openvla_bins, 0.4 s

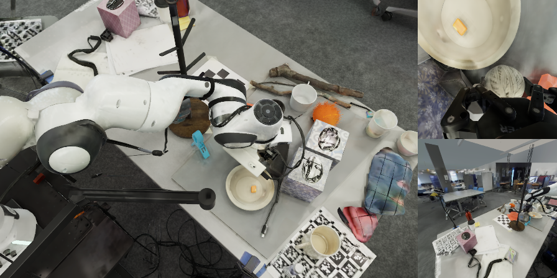R 158 44 1072, 5 32 95, -73 -63 25, 76. Camera 1018, -1 -45 -89

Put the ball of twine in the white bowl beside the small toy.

127 120 110 127 129 130 103
